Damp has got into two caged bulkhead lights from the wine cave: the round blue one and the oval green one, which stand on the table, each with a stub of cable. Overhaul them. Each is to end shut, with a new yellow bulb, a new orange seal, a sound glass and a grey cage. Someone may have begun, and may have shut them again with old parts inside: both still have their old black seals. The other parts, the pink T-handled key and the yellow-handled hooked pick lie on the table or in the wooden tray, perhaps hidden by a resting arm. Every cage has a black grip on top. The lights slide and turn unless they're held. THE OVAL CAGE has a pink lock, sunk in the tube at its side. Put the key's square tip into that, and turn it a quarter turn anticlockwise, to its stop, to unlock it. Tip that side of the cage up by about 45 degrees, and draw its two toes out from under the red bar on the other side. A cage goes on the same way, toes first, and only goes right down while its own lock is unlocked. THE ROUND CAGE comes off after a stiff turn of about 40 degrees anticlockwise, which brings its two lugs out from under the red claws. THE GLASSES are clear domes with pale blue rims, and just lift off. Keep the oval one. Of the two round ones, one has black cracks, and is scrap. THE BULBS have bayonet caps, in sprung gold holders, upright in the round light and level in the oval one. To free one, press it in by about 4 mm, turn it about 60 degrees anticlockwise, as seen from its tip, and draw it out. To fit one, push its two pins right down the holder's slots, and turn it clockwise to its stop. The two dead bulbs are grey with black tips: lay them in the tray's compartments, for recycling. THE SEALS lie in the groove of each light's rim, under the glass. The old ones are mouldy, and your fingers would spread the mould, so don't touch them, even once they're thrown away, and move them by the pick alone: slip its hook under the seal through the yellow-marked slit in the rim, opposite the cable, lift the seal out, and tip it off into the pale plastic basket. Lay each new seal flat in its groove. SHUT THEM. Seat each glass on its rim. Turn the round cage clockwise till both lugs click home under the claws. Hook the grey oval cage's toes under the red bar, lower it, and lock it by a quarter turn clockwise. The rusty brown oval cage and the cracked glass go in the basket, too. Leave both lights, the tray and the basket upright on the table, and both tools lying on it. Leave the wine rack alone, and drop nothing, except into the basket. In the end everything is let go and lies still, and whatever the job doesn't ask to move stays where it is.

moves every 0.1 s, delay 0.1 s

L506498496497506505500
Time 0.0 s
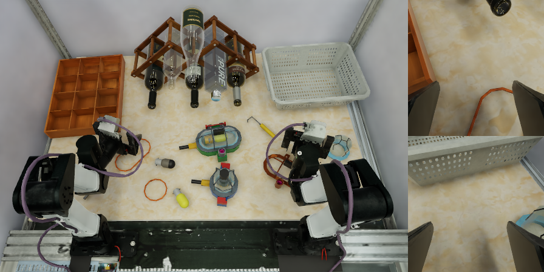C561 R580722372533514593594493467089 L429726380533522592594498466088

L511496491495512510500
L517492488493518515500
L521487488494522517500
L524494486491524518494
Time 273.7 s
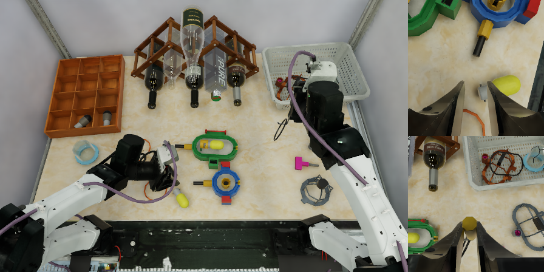C561 R560670371501542591600508496014 L474724334581555520533485407027

R502471534511484506490 L480506504494490513500
R510471540512485505490 L477505504493489514500
R508472534512488504490 L481504504495490512500
R505473533512486504490 L480504503494490512495
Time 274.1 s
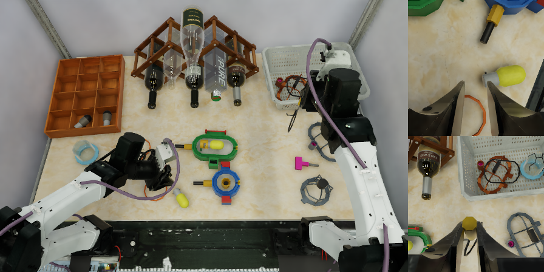C561 R568670378497543590599511498014 L470725334573564522540485410027

R506470534512486503490 L479505502493489513495
R514468540513486503490 L478504502493488514500
R512470534512488503490 L482503503494490511500
R510473534512487502490 L481504502494490512500
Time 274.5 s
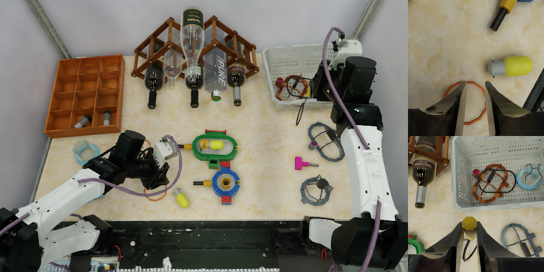C561 R575670386493542590599513502014 L465725335564572525549486414023

R510473534512487502490 L479505501493489513500
R517470539513487502490 L477505501492488514500
R514473533512489502490 L481505502493490512500
R513475533512488501490 L479507500492489513500
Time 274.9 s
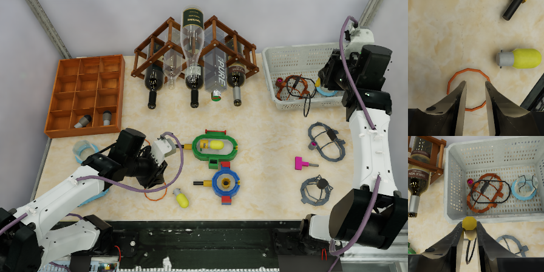C561 R583670395490541590599515505014 L461725335555579526556488418023

R513476533512487501490 L478507500492489514500
R517474536512487501490 L476505500492488515500
R523478538512489501490 L474505501491486516500
R522481537511488501490 L472505500491485518500
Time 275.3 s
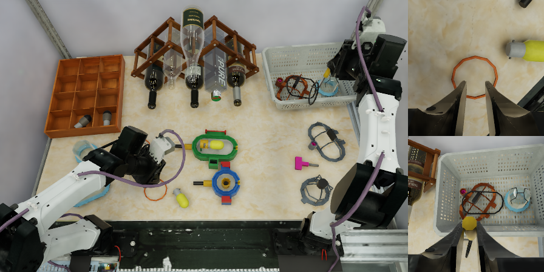C561 R591670403486540591598517508014 L457726335545586526564490424023

R516481532511488500490 L473506499491487517500
R517480533511488500490 L472506499491486517500
R519482533511488500490 L470505498491486518500
R516482530511488500490 L473504499492487516500
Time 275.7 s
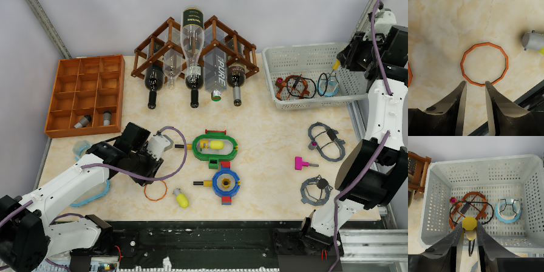C561 R600671412483538591598518510014 L451727336530592524572494431023

R519487531509489500490 L478503499494490513500
R519490531509489500490 L484503498495493509500
R515487529509489500490 L488502498496495506500
R507490529508489494490 L491501499497496505500
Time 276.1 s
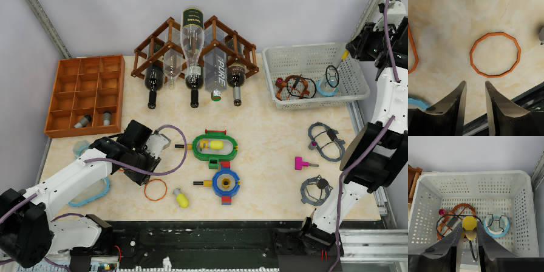C561 R609671422481535592598516514014 L447727335520595522577498436023

R498490529506489488490 L492501500498496504500
R486486530507489480490 L493501500498497504500
R478485529507490476490 L494501500498497503500
R470489526505491473490 L496501500
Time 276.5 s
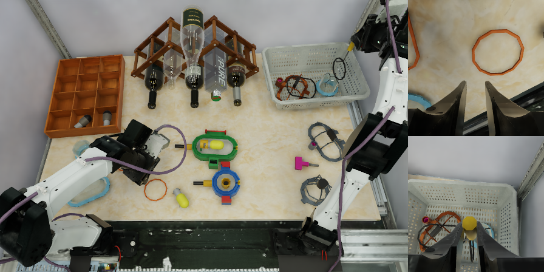C561 R612671430482535592598505517014 L446728335517596521578499438023

R470489525505493472490 L498500500
R477494519506495471490
R481499514506495471490
R484503508507495471490
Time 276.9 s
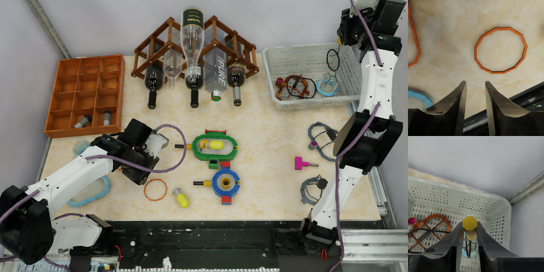C561 R602671436486540591595479524014 L445728335516597520579500439023

R483499503509495471490
R481485501513494470490
R479469501518493469490
R479460503521492469490
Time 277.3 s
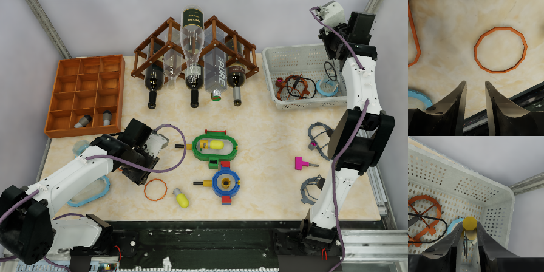C561 R597685435494550587586458530014 L445728335516597520579500439023

R479462504521492469490
R480467505519492469490
R480472506518493470490
R480475505518493470490
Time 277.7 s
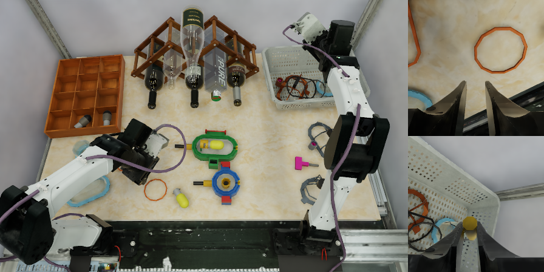C561 R591686433500545589567434533014 L445728335516597520579500439023

R481475504518493471490
R484475503519493471490
R487474504520493472490
R489475503521492472490
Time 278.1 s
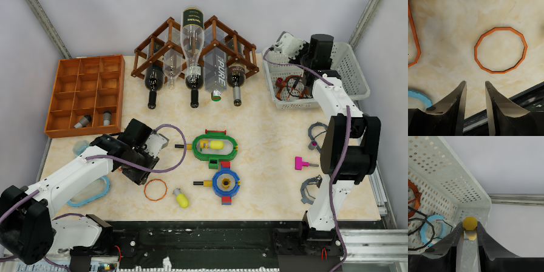C561 R585692432506542590544417535014 L445728335516597520579500439023

R490476503522492472490
R488477503522491472490
R487476504522491472490
R485477505522491473490
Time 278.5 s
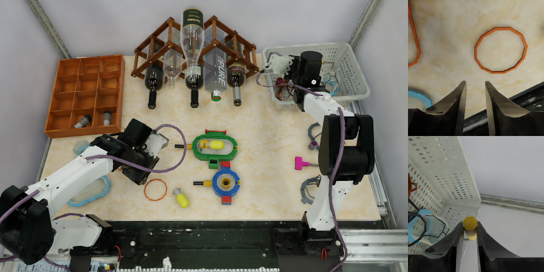C561 R584698430511535593517407533014 L445728335516597520579500439023

R485483505521491473490
R485492504519491472490
R485501503517491472490
R487496503514492480490
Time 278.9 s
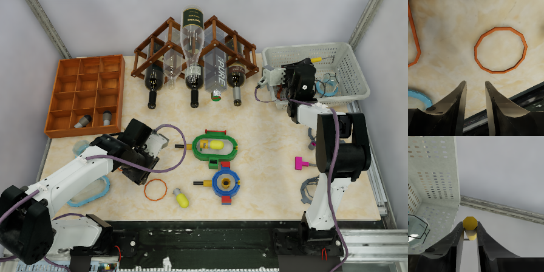C561 R582700430512522597490403524014 L445728335516597520579500439023

R488485504513493488490
R490467504513494494490
R490460504513495498490
R491461503511495500490
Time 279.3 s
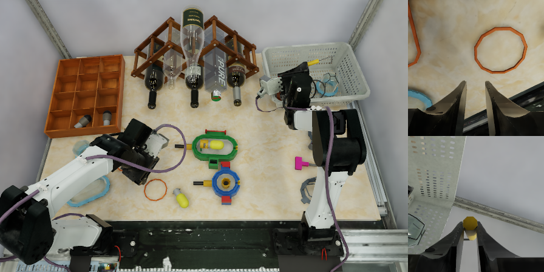C561 R581703430512518598476405521014 L445728335516597520579500439023

R490461503511495501490
R490458503511495501490
R491455503510495501490
R491454504510495501490
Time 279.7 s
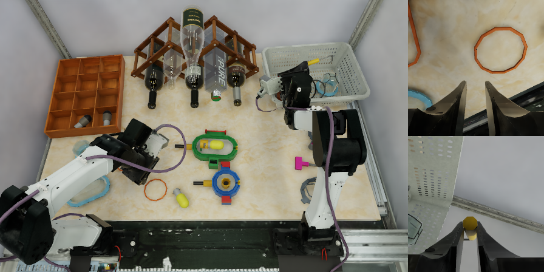C561 R581702430512518598475405521014 L445728335516597520579500439023

R491453504510495501490
R491453505511495502490
R491457504510495502490
R491460504510495502490
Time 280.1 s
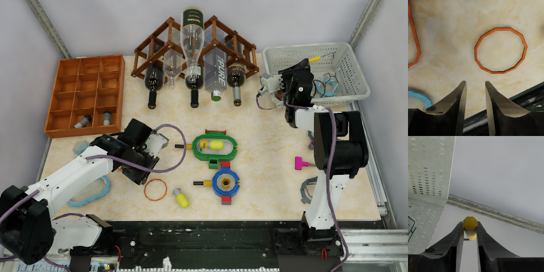C561 R581699430512518598474405520014 L445728335516597520579500439023

R491462504510495501490
R491463504510495501490
R491463504511495502490
R491463504511495502490
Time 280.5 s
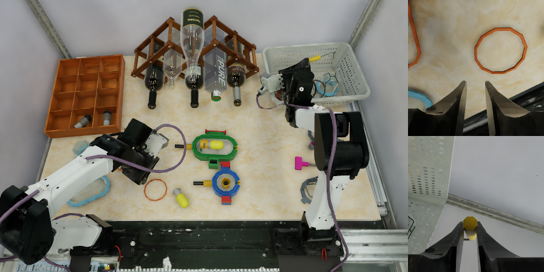C561 R581698429512518598474406521014 L445728335516597520579500439023

R491464504510495502490
R492472503509496501490
R493483503506496501490
R496496502503498501490
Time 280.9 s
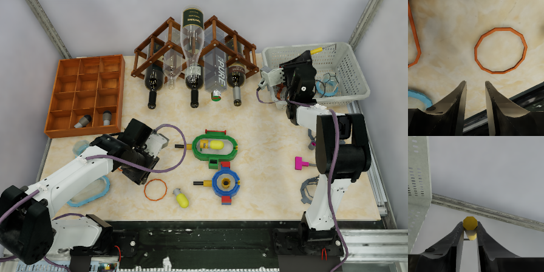C561 R580689430510510599474404513014 L445728335516597520579500439023

R498504501
R500506501
R500507501
R501508500
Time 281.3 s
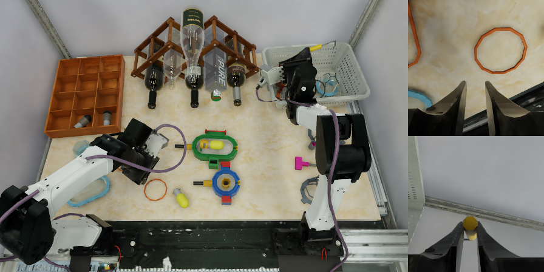C561 R579687431508508599475404509014 L445728335516597520579500439023

R501508500
R501508500
R501508500
R501508500
R501507500
R501507500
R501507500
R500507500
R500506500
R500504500
R500502500
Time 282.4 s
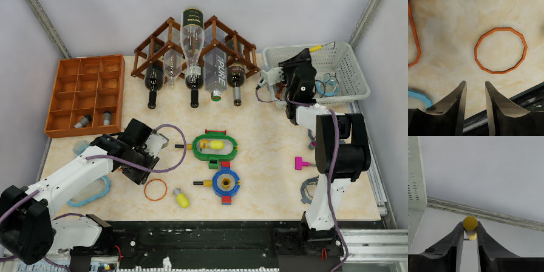C561 R579688431508508599475404510014 L445728335516597520580500439023

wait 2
L502511504
L504519507501499500500
L505522507
L503525503
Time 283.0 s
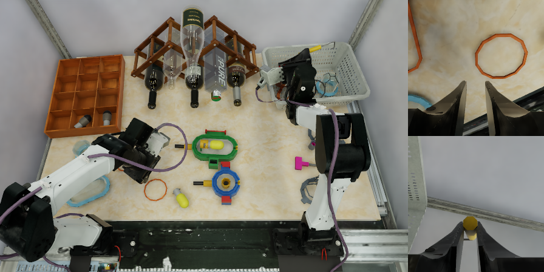C561 R579688431508508599475404510014 L446729337516596521580500439023

L501524501
L500520499
L499518497
L499516496
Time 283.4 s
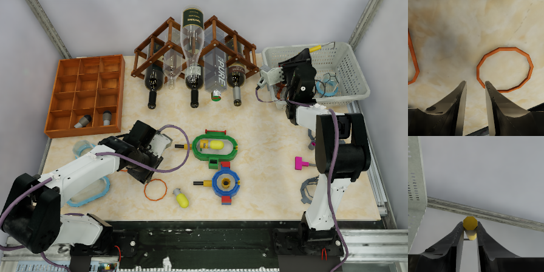C561 R579688431508508599475404510014 L447734339516596522580500440023

L498517496
L498515495
L497514494498499501500
L497513494
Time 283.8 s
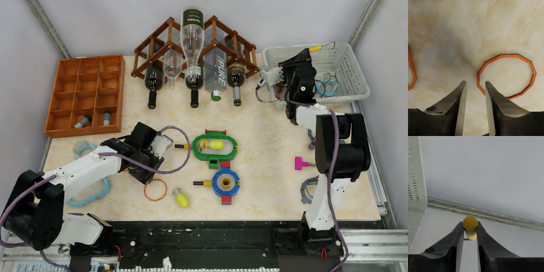C561 R579688431508508599475404510014 L448737340517596523580500440023

L497515493
L496516492497499502500
L496514492497499502500
L497511492497499501500
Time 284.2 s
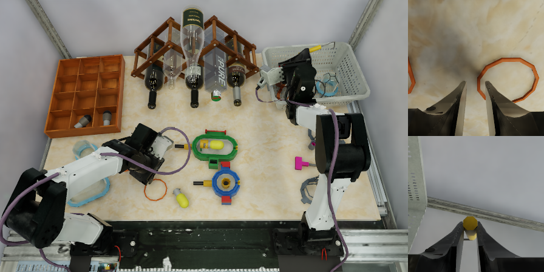C561 R579688431508508599475404510014 L448739340516596523580501440023

L497508492
L497508492
L496508492
L496508492497499501500
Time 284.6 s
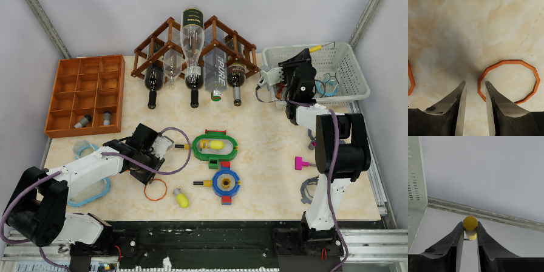C561 R579689431508509599475404510014 L448740340516596523580501440023

L496507492
L497504495
L499502497
L499502497
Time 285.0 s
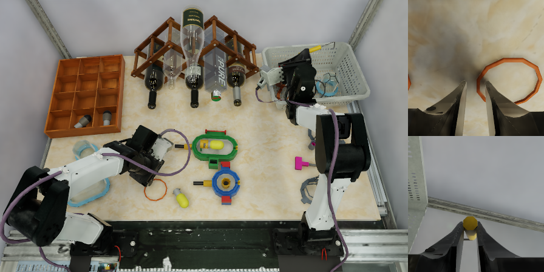C561 R579689431508509599475404510014 L447741339516596522580500440022

L499502497499500501477
L498502497499500501477
L498502497499500501487
L498501498
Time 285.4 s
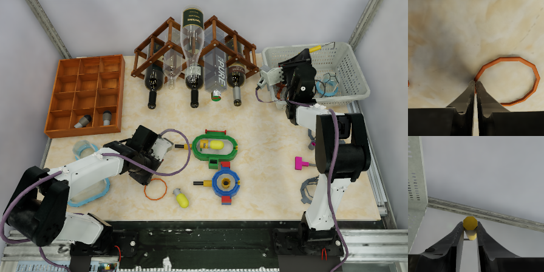C561 R579689431508509599475404510014 L448741338516596521581499441002

L498501497
L498501497
L498494497
L498487497
L498474497
L499462498
L502463503
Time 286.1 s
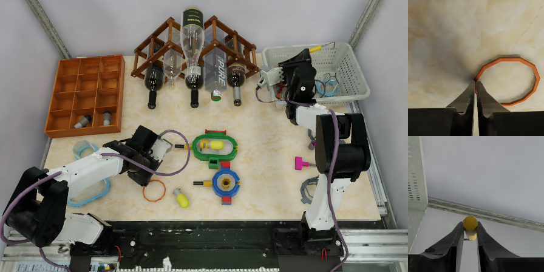C561 R579689431508509599475404510014 L446739337514597519581499441003

L503472503
L500485499
L500491498
L501491501
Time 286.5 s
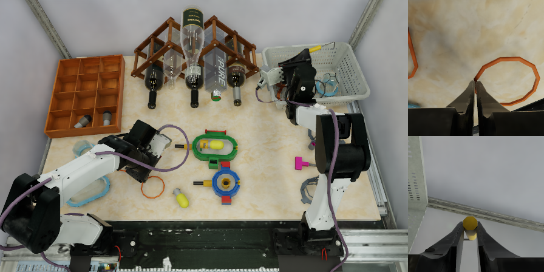C561 R579689431508509599475404510014 L447733338515597520581500441003

L502491502
L503491503
L503491504503501499498
L503494503
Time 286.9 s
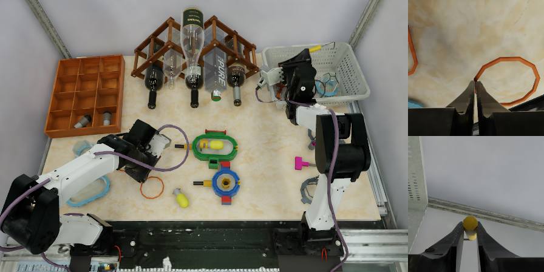C561 R579689431508509599475404510014 L447732337514597519581500441003

L501498502
hold
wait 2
R496506491495504503490 L508489501
R493512481490509507490 L517476501
